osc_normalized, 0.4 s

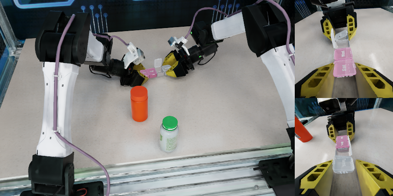R 454 -41 20, -11 91 -41, 99 7 -11, 47. L 438 48 13, 6 -89 -45, -100 -5 -5, 41. Camera -294 136 620, 71 -9 -70, -14 -99 -1

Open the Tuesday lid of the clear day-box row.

[0.076, 0.020, 0.054, -0.006, -0.002, 0.012, 0.01, 0.001, 0.002, 0.000, 0.004, 0.001, -0.004, 0.36]
